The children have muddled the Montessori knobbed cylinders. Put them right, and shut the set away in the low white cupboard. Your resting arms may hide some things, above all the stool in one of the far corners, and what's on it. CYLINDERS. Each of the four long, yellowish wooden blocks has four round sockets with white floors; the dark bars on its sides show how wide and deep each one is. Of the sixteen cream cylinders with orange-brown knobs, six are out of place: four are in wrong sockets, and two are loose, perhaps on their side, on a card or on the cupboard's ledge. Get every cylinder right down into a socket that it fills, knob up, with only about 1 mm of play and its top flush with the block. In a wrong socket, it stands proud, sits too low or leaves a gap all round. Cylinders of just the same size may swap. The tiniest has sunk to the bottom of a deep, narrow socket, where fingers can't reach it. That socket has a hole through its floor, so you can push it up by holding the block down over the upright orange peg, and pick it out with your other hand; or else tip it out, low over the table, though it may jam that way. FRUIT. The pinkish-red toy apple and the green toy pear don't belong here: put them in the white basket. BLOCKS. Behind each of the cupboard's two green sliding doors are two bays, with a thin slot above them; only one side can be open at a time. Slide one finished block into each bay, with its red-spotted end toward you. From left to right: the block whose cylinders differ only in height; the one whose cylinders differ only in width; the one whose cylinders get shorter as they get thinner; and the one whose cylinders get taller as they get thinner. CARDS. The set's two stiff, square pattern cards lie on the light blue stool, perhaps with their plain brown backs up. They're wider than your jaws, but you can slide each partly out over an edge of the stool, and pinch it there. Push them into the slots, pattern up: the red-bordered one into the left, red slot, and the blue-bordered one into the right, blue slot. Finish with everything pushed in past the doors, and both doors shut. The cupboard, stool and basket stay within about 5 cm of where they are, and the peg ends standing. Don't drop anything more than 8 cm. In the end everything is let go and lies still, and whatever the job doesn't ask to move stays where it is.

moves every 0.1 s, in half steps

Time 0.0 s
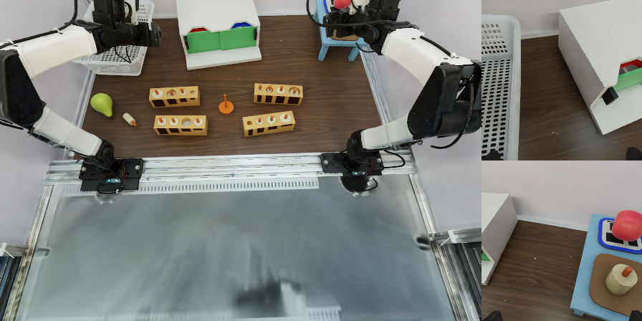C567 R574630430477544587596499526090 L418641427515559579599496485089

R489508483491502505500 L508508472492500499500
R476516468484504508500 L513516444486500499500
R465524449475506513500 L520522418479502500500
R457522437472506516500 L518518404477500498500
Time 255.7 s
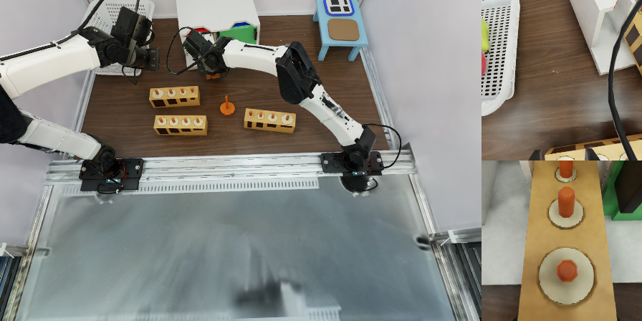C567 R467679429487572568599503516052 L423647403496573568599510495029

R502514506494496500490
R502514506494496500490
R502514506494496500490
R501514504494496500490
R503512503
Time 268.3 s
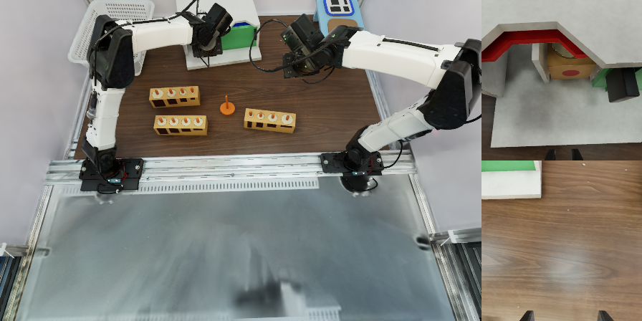C567 R540649397491579561599500513041 L464666436486574566598503518010

R568494556496512498493
R566492557496512498490
R564490561497512500491
R560488565497512500494 L501496502
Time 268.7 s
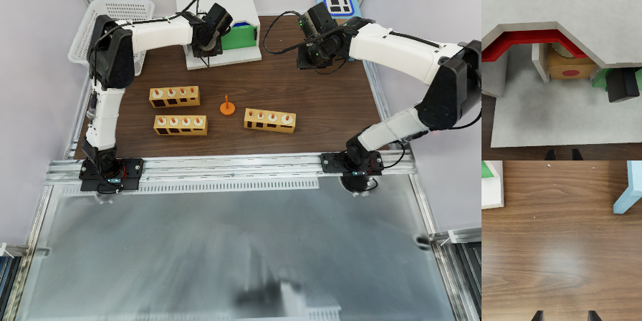C567 R552650404499581558600499503030 L464666436486574566598503518010

R558484569498510501490
R555478572501508502490
R556478573503508503493
R556478576503506503491
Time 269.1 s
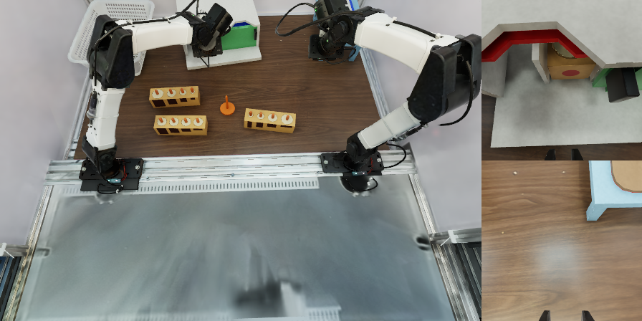C567 R564651413505583555600498494019 L464666436486574566598503518010

R556476579505506503491
R555476582505506503494
R555474582508504504494
R555474584508502504494
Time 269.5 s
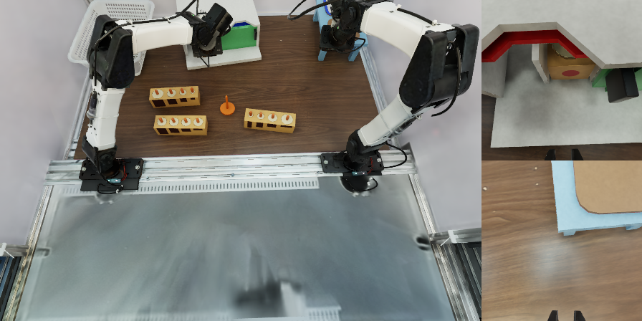C567 R575652422509585552599498487006 L464666436486574566598502518010

R558474585508502504500
R559472586508500504496
R559472586510500502500
R561472585510498502500
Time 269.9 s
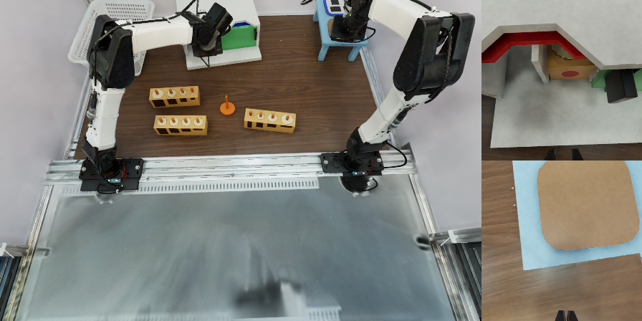C567 R585652432510585551598499482000 L464666436486574566598502518010

R562474584510498502500
R564474585510496502500
R564476582510496502500
R564476582510494502500
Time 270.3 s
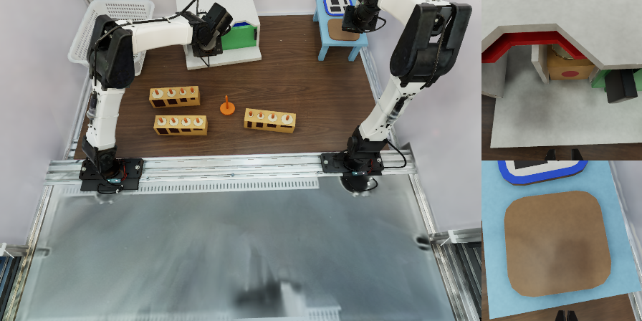C567 R596651442511585552598500480000 L464666436486574566598502518010

R564478579508494501500
R564480577508492501500
R543480555506492500500
R537490544506492500500
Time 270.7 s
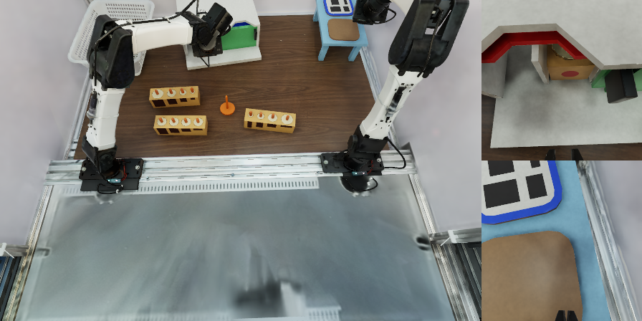C567 R606651452511584553598500480000 L464666436486574566598502518010

R532496538506492500500
R535500541506492500500
R538500542506494500500
R530500535507496499500
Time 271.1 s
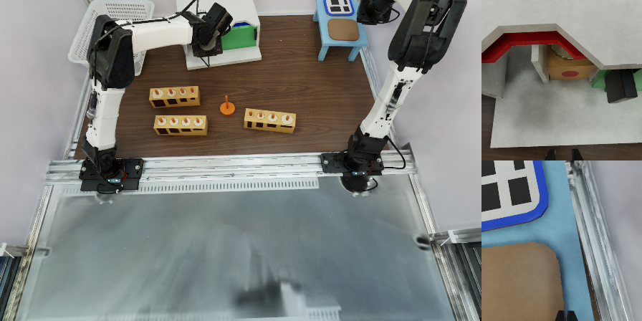C567 R611655455510585552598500481000 L464666436486574566598502518010

R519498526508496501500
R510496521510494499500
R510498521510496499500
R511506519510496499500
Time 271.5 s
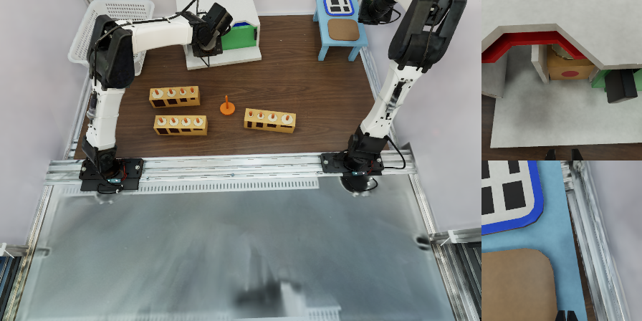C567 R613655456509584553598501482000 L464666436486574566598502518010

R513512515507498499500
R512516514506498500500
R512510514506498500500
R509506514506496500500
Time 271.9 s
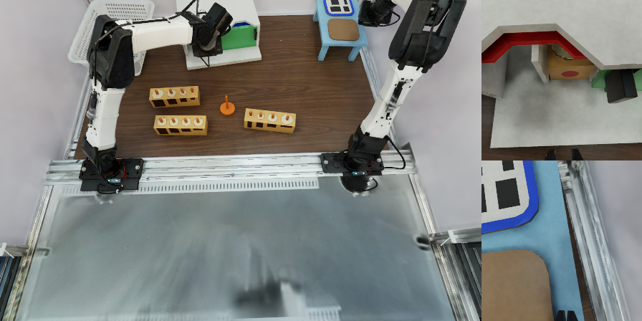C567 R613657456509584553598501482000 L464666436486574566598502518010

R506504513506496500500
R506502513506496500500
R505502512
R505502512
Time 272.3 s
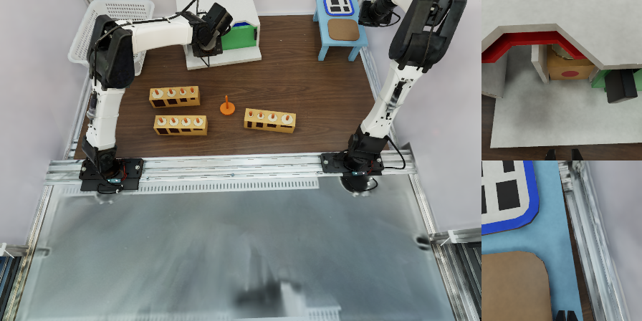C567 R614657457509584554599501483000 L464666436486574566598502518010

R505502509
R504502507
R501500504
hold
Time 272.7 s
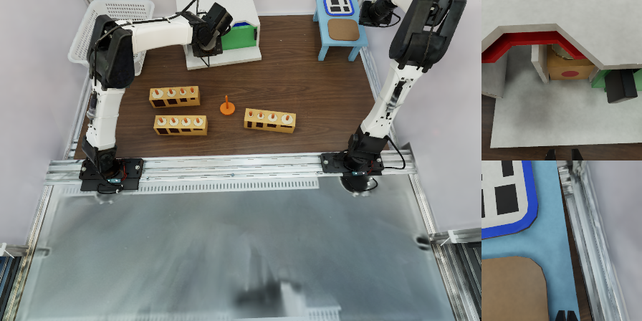C567 R614658458508583555599501484000 L464666436486574566598502518010

hold
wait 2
R499506498
R499512498
R497516497
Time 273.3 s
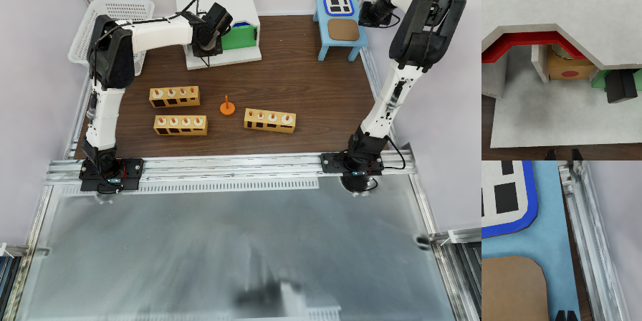C567 R614659458508583555599501484000 L464666436486574566598502518010

R497518500
R497512503
R498510504
R498512504
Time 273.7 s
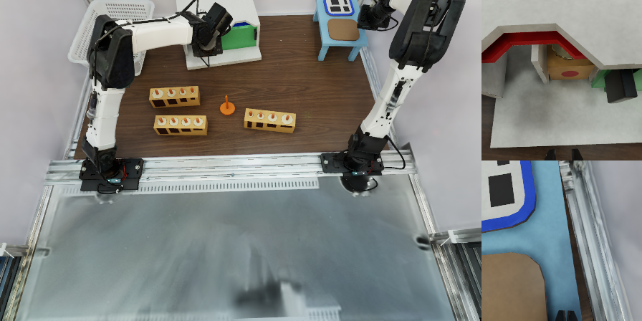C567 R614661458508583555599501484000 L464666436486574566598502518010

R497514503
R497516503
R497514503
R498510504
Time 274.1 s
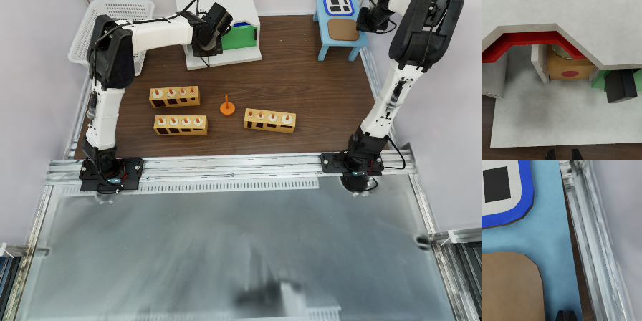C567 R614663458508583555599501484000 L464666436486574566598502518010

R500500500
R500500500
hold
hold
hold
hold
R500500500
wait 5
R490504501
R479508500
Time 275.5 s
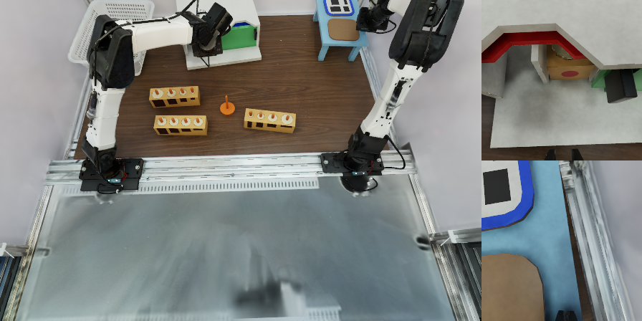C567 R614663458508583556599501484000 L464666436486574566598502518010

R462508501
R450508500
R438508500
R433508498
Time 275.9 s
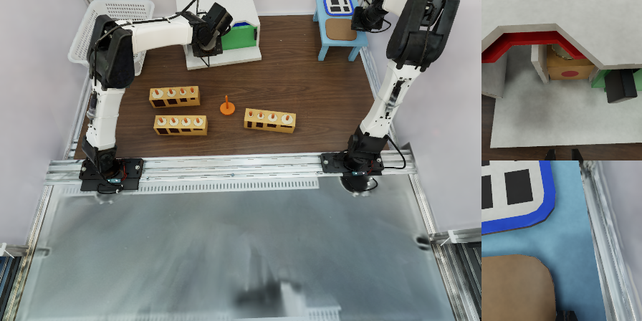C567 R609663459508583556599501485000 L464666436486574566598502518010

R454510495
R458508491
R460510489
R457510489
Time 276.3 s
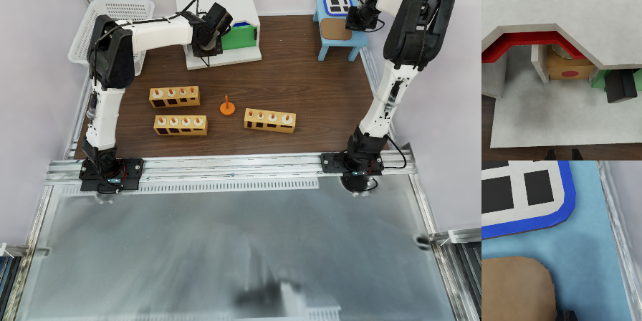C567 R605663460509582556599500484000 L464666436486574566598502518010

R460510489
R460510487
R463510487
R462510485
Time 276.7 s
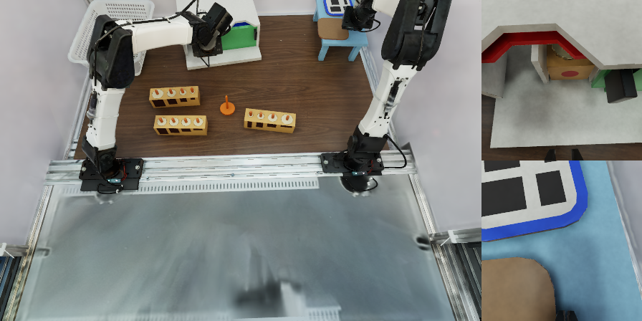C567 R602663460510582556599499483000 L464666436486574566598502518010

R459510485
R456510485
R462510485
R467510483
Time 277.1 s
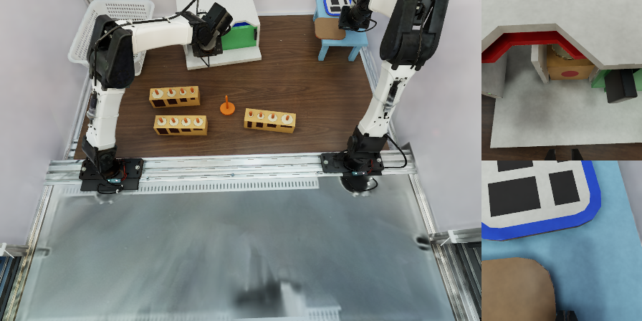C567 R599663460510582557599499483000 L464666436486574566598502518010

R473510483
R477510482
R477510482
R477510482
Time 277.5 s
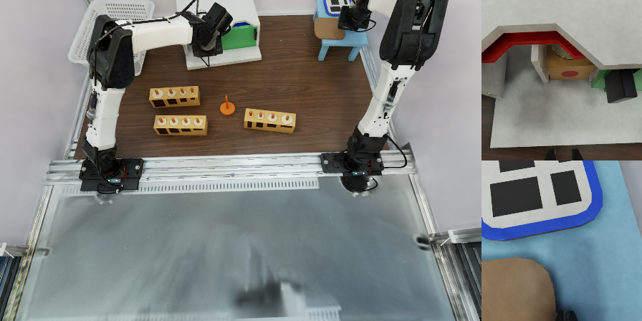C567 R599663460511581557598500482000 L464666436486574566598502518010

R477510482
R480510483495496504500
R486510486495496504500
R493510488495498504500
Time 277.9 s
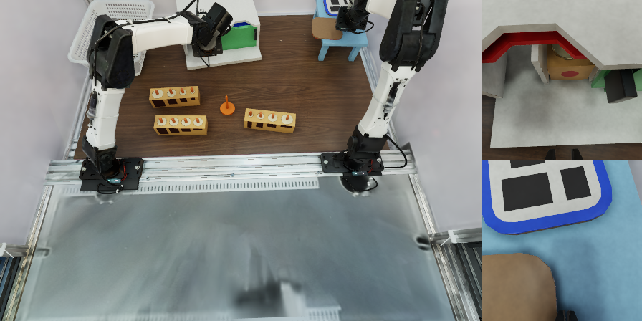C567 R597663459510581558599500483000 L464666436486574566598502518010

R495510491
R498510491
R498508491
R507492496
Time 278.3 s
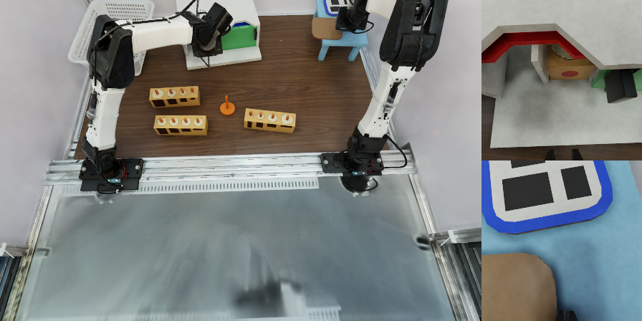C567 R597663459509581558599501483000 L464666436486574566598502518010

R516476500
R517436501
R519398505
R517374514512508495500
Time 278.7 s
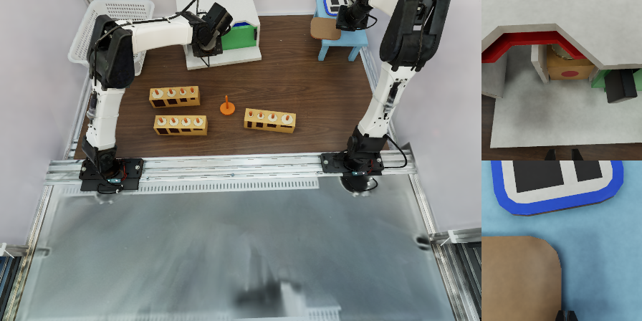C567 R594659456504586551599504485000 L464666436486574566598502518010

R516358528526516491500
R512370527538528489500
R508364528551538489500
R500354531565544490500
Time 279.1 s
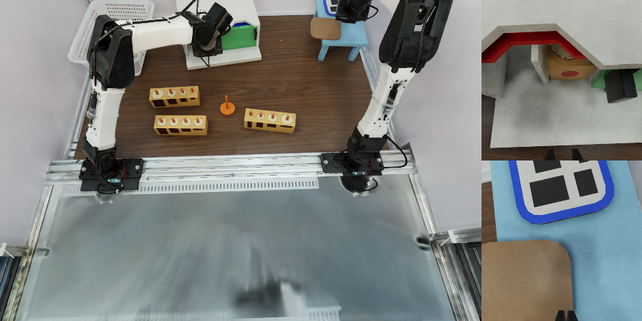C567 R591651455508584554598504479000 L464666436486574566598502518010

R500360531572548492500
R493380529576550497500
R483394530578552503500
R471410524580550508500
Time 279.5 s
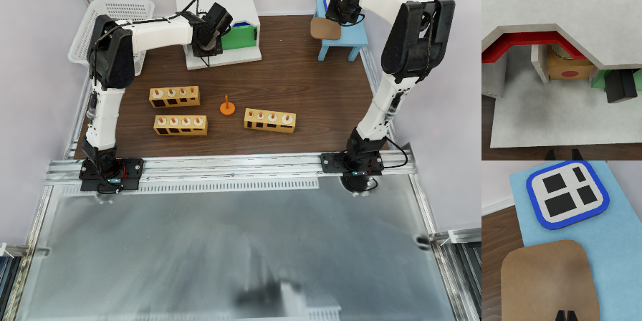C567 R582648452517574565594508466000 L464666436486574566598502518010

R462410524584548513500
R463408521589546519500
R463404521590546524500
R464398522591546531500
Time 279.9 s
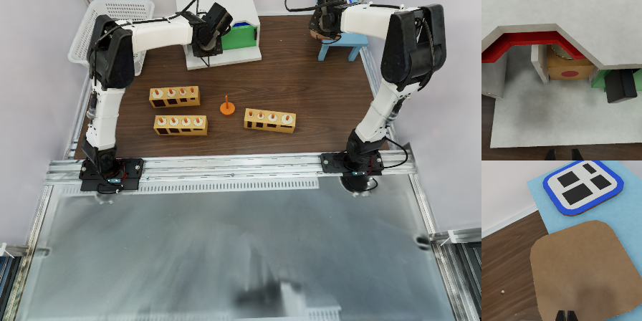C567 R570652448521561577589521459000 L464666436486574566598502518010

R464396522591544536500
R463396518589544540500
R465400514586542543500
R464402510584542547500
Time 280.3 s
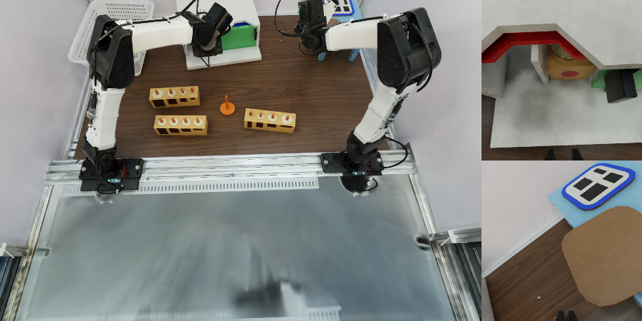C567 R560652447522546586581540458000 L464666436486574566598502518010

R465412508581540550500
R467426504575540552500
R467440501569538552500
R467446499565538555500
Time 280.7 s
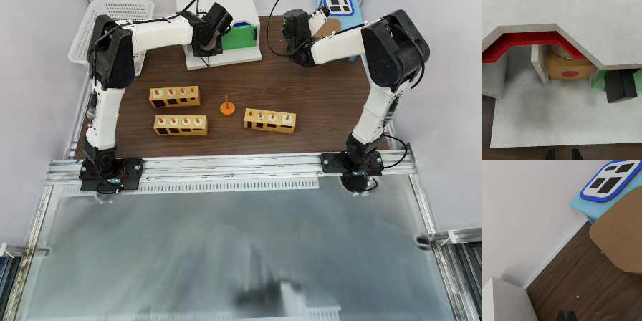C567 R548649444523528593566566464000 L464666436486574566598502518010

R471446496564538558500
R478450495563538559500
R485456494561540561500
R496464495557540562500
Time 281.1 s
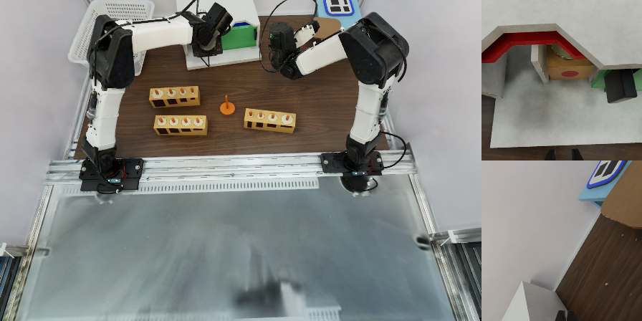C567 R539651442526516595548583473000 L464666436486574566598502518010

R505468496556542563500
R518486500556544563539
R528506502556544563539
R543520508553546560540
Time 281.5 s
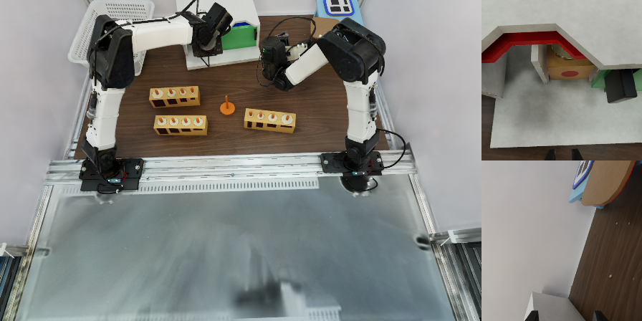C567 R538659441535509593528594481039 L464666436486574566598502518010

R559522511552546556531
R561506514548544551527
R578490518547546547514
R596482524542548541500
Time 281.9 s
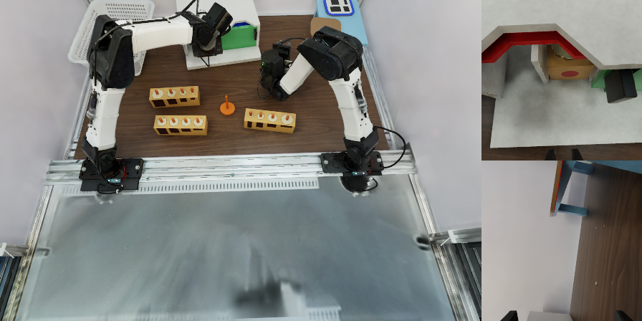C567 R542669441545504589513599489067 L464666436486574566598502518010

R596472524537546534500
R601462527528546524500
R594452525521542516500
R590446526516540513500
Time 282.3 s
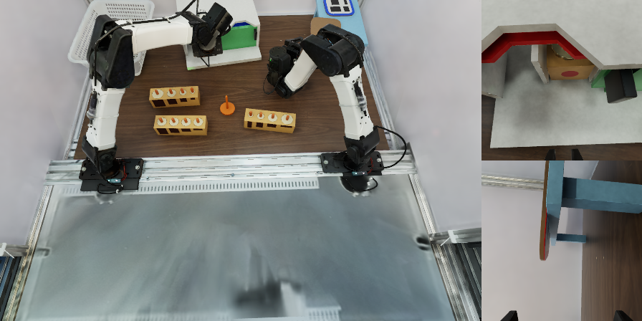C567 R554669443557502582506600493067 L464666436486574566598502518010

R583450530515532511500
R571450532516526510500
R557444533520522512500
R540440529520518512500
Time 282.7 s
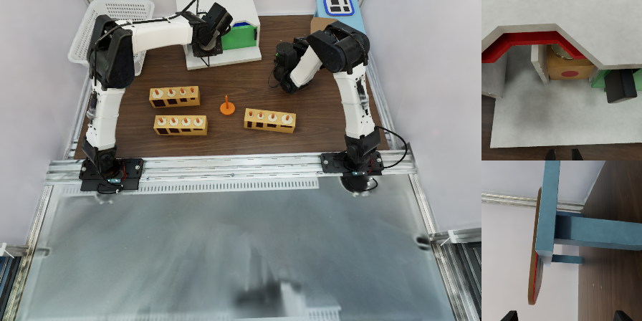C567 R563670446563504578506599491067 L464666436486574566598502518010

R531444531520514512500
R529448528519512510500
R530450530520512512500
R534450531520514512500
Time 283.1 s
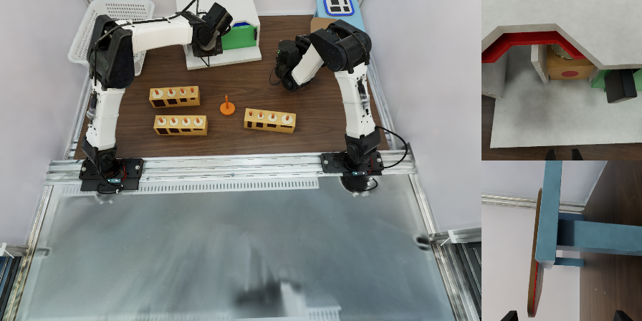C567 R565670448563504578505599491067 L464666436486574566598502518010

R533452530519514510500
R533454530519514510500
R529458525518512509500
R526458522519512507500
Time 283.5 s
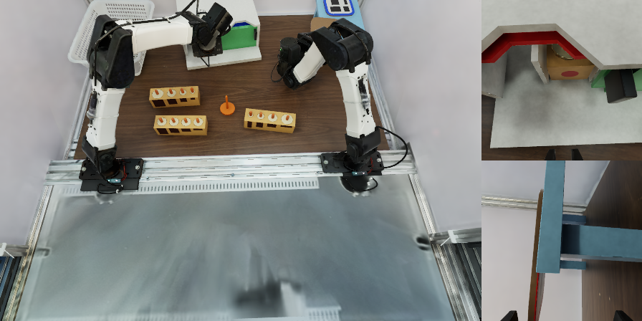C567 R566669450563504578505599491067 L464666436486574566598502518010

R523458518519512507500
R521458516519514507500
R521460516518514509500
R521460516518514509500
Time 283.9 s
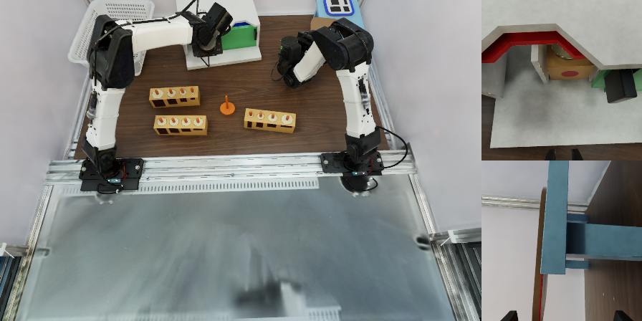C567 R566668451563503577503600493067 L464666436486574566598502518010

R520466512516514507500
R518478503511510504500
R510488497507508502500
R505498496
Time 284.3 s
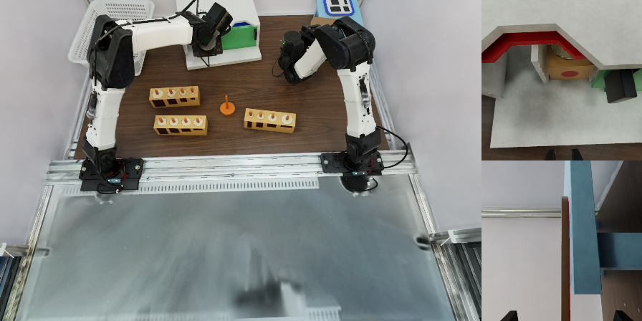C567 R569663453567500575500600500067 L464666436486574566598502518010

hold
R498506501
R498506501
R497504503
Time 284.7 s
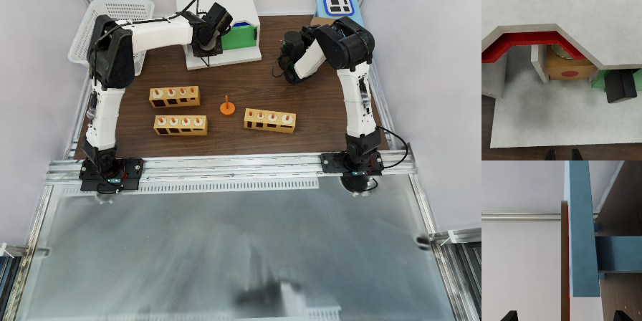C567 R569664452568500573500600500067 L464666436486574566598502518010

hold
hold
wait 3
R497502500497498500460
R497502500497498500460
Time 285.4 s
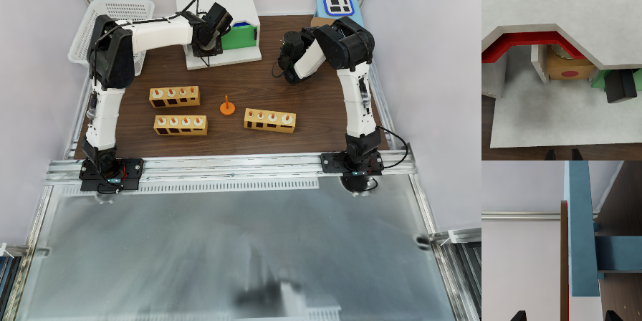C567 R569664452568500573501600500042 L464666436486574566598502518010

R497502500499498498460
R497498500500498500471
R497498500501498502476
R499498498501498502493
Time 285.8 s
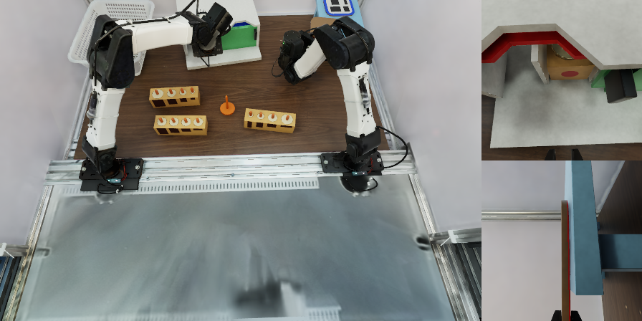C567 R569663452568500573500600500005 L464666436486574566598502518010

R500504497
R500504497
R500504497
R500478497
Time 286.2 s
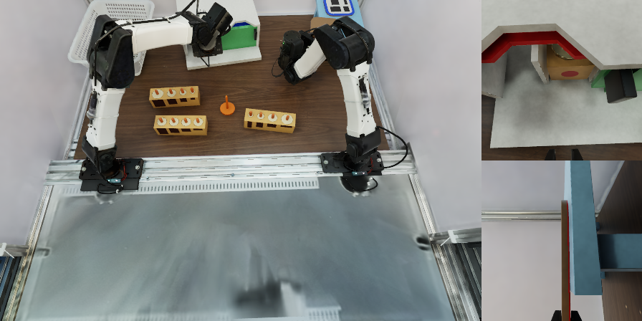C567 R569663452568500573500600500005 L464666436486574566598502518009

R503450497
R502428499
R502408499
R502422499
